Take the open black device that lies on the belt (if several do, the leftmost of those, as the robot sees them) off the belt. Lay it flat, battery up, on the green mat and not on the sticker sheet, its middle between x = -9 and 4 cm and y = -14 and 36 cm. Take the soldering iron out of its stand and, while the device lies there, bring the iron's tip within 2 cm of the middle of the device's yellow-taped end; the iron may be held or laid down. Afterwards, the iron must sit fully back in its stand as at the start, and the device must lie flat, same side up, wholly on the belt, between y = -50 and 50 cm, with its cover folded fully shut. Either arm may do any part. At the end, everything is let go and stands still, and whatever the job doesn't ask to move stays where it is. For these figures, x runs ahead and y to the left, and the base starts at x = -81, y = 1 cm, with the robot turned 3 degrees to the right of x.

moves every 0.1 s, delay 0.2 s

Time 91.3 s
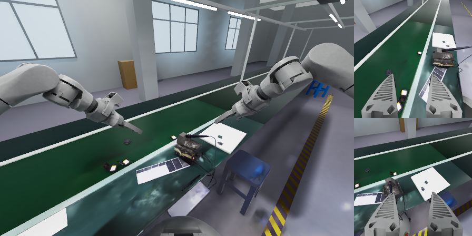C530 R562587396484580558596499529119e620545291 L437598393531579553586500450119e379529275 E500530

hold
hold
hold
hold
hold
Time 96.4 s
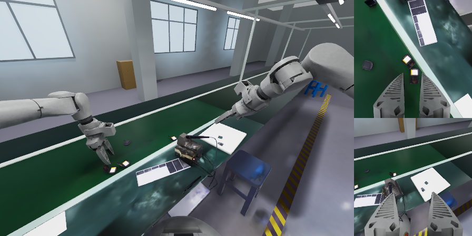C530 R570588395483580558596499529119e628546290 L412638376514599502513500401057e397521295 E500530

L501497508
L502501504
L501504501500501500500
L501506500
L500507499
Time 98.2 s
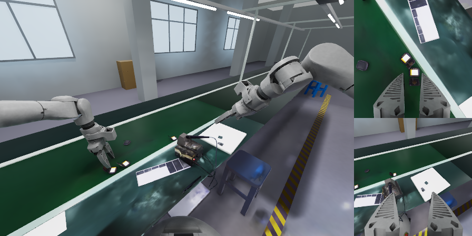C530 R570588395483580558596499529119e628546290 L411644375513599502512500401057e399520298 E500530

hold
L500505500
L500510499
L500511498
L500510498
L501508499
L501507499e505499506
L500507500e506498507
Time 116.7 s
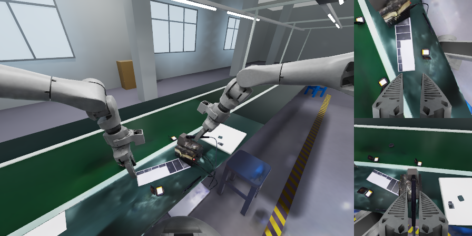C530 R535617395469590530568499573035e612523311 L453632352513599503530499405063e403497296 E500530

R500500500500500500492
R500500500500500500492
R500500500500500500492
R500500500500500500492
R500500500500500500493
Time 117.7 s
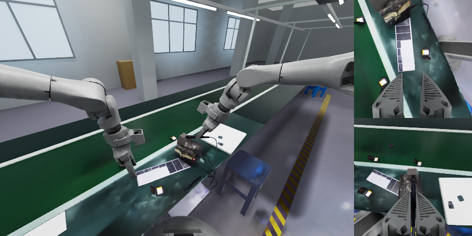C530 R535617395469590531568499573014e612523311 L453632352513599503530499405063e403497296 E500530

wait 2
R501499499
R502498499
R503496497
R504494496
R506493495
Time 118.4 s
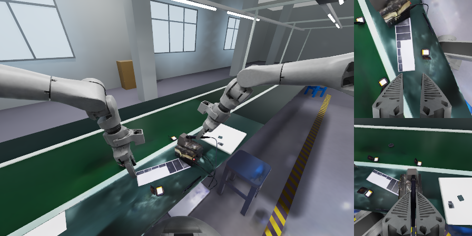C530 R535617394469590530568499573014e613522310 L453632352513599503530499405063e403497296 E500530

R507493494
R509492493
R511492491
R514490489
R516489487
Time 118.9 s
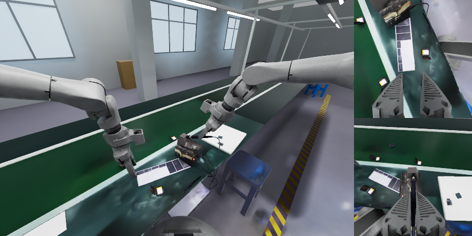C530 R539613391469590531568499573014e616521307 L453632352513599503530499405063e403497296 E500530

R518487486
R519486484
R520484483
R522483482
R511487475500499499500
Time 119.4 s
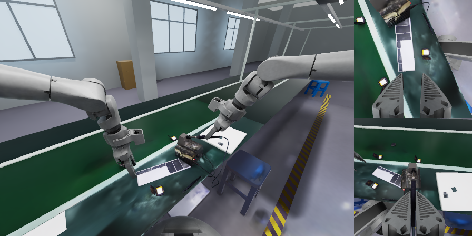C530 R547607383469590530568499573014e623519300 L453632352513599503530499405063e403497296 E500530

R499491467499498498500
R488497467499497498500
R483501471499497498500
R480503472499497498500
R479504472499497498500
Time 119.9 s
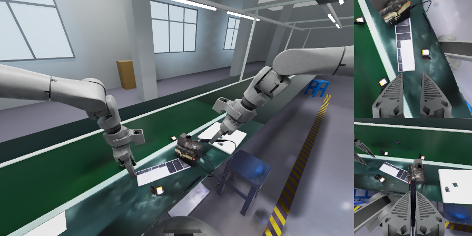C530 R545604369470591528566499575014e627517294 L453632352513599503530499405063e403497296 E500530

R478505472498497498500
R478505474498496497500
R477508476499496497500
R476510475498496497500
R476511475498497497500
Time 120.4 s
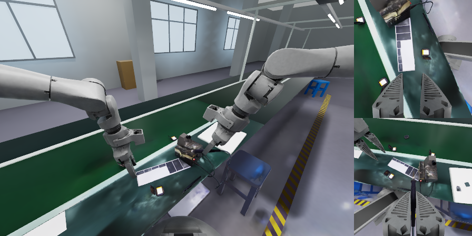C530 R535608355472593524562498578014e624515298 L453632352513599503530499405063e403497296 E500530

R476513476498497496500
R476515475497496495500
R476515476497496496500
R476515477497497496500e475503521
R476516476497497496500e473504521
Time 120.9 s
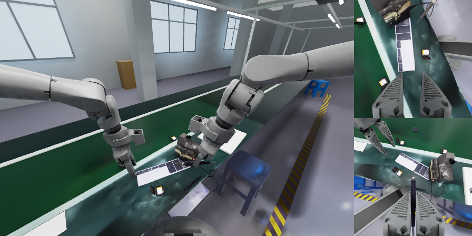C530 R523614343477596518558498582014e615513307 L453632352513599503530499405063e403497296 E500530

R475515477498497496500
R477517482498497496500
R482518488498498497500
R485517490498499498500
R492510494
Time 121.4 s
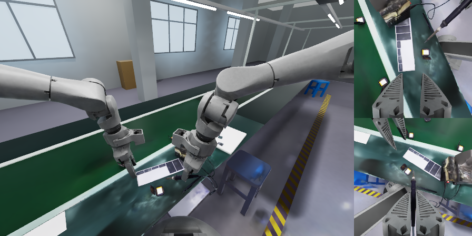C530 R512622333483598513554498584014e603514316 L453632352513599503530499405063e403497296 E500530

R495509498
R495511501
R495511501
R497508501500499499500
R498507502
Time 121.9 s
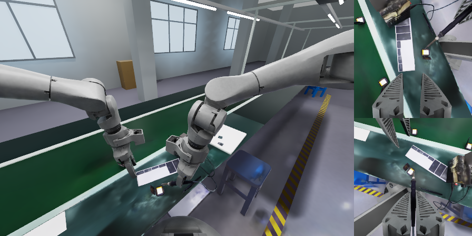C530 R508627331483598512554499584014e598517318 L453632352513599503530499405063e403497296 E500530

R498506501
R499506500
R499506501
R498506501
R498506500
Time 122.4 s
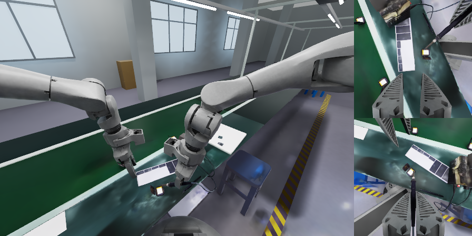C530 R507630332484598512553498585014e596518319 L453632352513599503530499405063e403497296 E500530

R498504500
R499502500
hold
hold
hold
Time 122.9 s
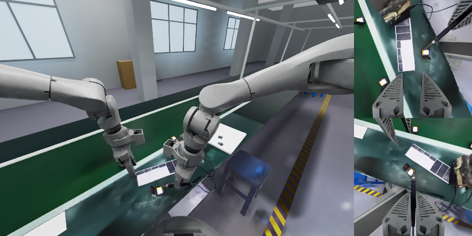C530 R506631332484598512553498585014e595519320 L453632352513599503530499405063e403497296 E500530

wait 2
R502495499
R504489498
R506485497
R505488498
R505488502
R507486503501500501500
R508485503
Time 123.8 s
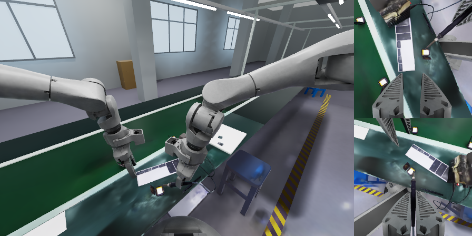C530 R509627332484598512553498585014e598516318 L453632352513599503530499405063e403497296 E500530

R508485503501501501500
R507485504
R508485504502500501500
R506487503
R506489506501500502500
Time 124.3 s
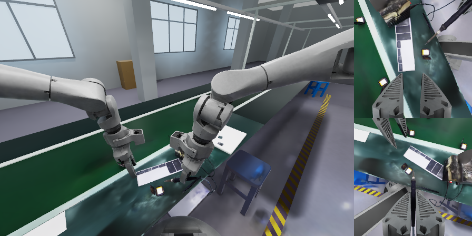C530 R513621333483598513555498584014e603514316 L453632352513599503530499405063e403497296 E500530

R508490509501501503500
R510491510502501502500
R509491509502501502500
R509491509
R509491510502500502500
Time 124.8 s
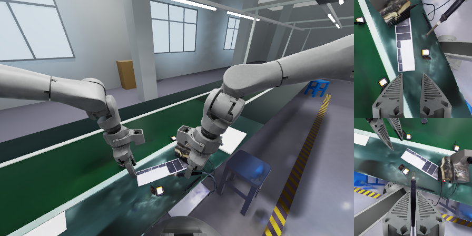C530 R517618337480597515556498583014e609513312 L453632352513599503530499405063e403497296 E500530

R509490511502501502500
R506492506
R506493508502500502500
R508492510502501502500
R510492508501501502500
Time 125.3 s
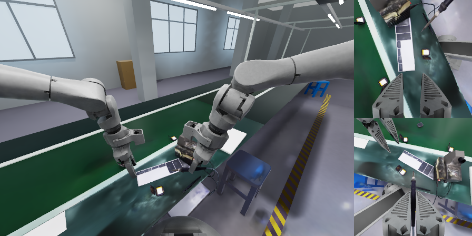C530 R521615341477596518557498582014e614514308 L453632352513599503530499405063e403497296 E500530

R510491510502501502500
R510491510502501502500
R509491510502500502500
R509491510502501502500
R507493507
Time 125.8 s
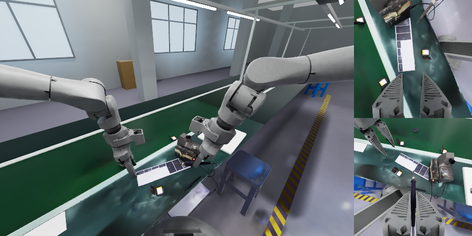C530 R526612346475595520559498581014e620515303 L453632352513599503530499405063e403497296 E500530

R506493507501500501500 L502500499
R508492510502500502500 L504501498500500501500
R510492512502501502500 L505501497
R510493510501501501500 L504503496499500502500
R510493511501501501500 L504503496
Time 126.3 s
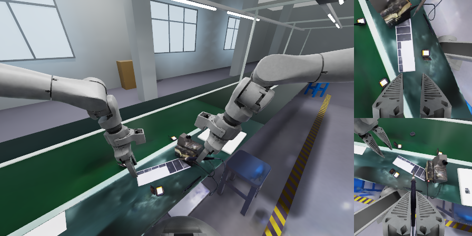C530 R530610350472593523560499580014e623517300 L454632352512599504530500405063e404497297 E500530

R510492512502502502500 L504503496
R510492512502502502500 L504503496499500501500
R507494508 L503502496
R507495508 L505503495499500502500
R509494511501501501500 L509503495499500503500
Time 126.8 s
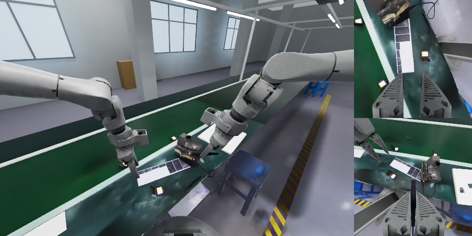C530 R534608355470592525562499579014e626518296 L457632351510599503530500405063e406496300 E500530

R510494513 L510505493498500503500
R510495512501502501500 L510505493498500503500
R510495512 L509505494498500503500
R510495512501501501500 L509505494499501503500
R510495512 L510505494499501503500
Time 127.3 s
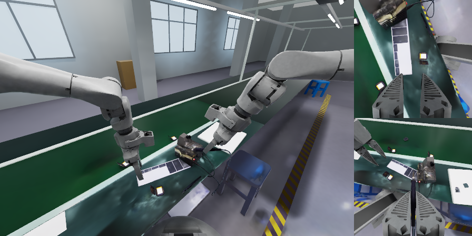C530 R539606360470592526563499577014e627518295 L462633350506600502531500405063e411496304 E500530

R507496507501501500500 L507504494e515495509
R507497508501502500500 L507504494498500503500e518494510
R508496511 L513500499500500503500
R509496513501501501500 L512503496499500504500
R509496512 L511505493498500504500
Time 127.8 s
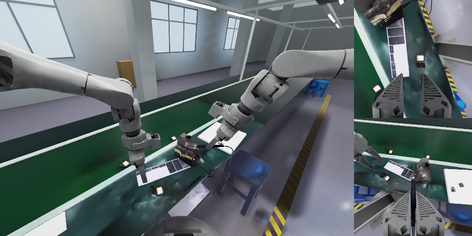C530 R543605365469591528565498576014e628519294 L467634348502600501530500405063e419495309 E500530

R509496512500502501500 L512505494499501503500e525495511
R510496512 L511505493499501503500e527492510
R510497513501502500500 L514501499500501503500
R506497509e500494499 L510501499
R504497508e499493500 L508505496499500503500
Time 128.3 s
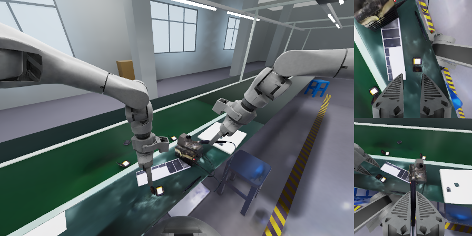C530 R547604371469591529567499575014e628519293 L473636346497600499530500405063e429494314 E500530

R503494512 L508507495499500503500e523498507
R504496512 L508508495499501503500e524496506
R504498509501501500500 L510504499
R503499508 L509504498500500502500
R503500507 L508505496
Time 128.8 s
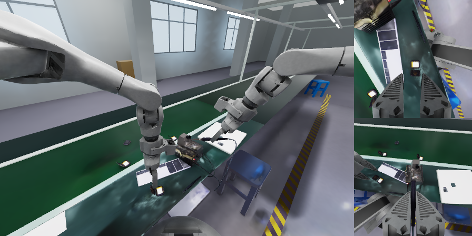C530 R550604375469590530567498574014e628518294 L478638344493600498530500405063e439493317 E500530

R502500506 L505506496499501502500e518498503
R502500506500501501500 L504505496e519496502
R502500505 L507502498
R502500504 L506502498499500501500
R501500503 L503502499
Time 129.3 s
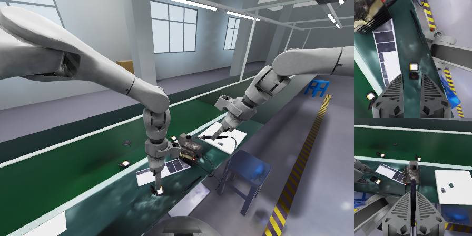C530 R551604379469590531568498573014e627518295 L481640343491600497529500404063e445493318 E500530

R499501503 L501504497
R498501503 L501505496
R498502503 L501506496e508499500
R498502503 L501506496e509499500
R498502503 L503504499
